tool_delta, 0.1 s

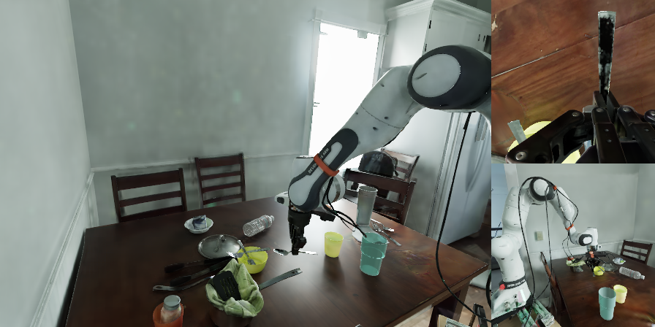R 191 508 781, -2 100 2, 9 2 -100, 8. Camera 622, 1 24 97, 100 -3 0

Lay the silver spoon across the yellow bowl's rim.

R456477512498504485492
